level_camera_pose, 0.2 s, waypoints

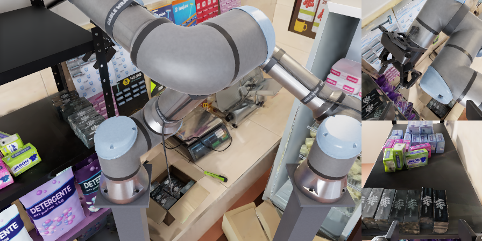R -360 576 1031, -57 59 -57, -71 1 71, 77. L -241 341 958, 1 88 48, 100 -2 2, 87. Camera 1423, 0 64 76, 100 0 0
R410644508443559443429501571077 L440585490501588548600498502087

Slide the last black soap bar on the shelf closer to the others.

R410643507443559443429500571077
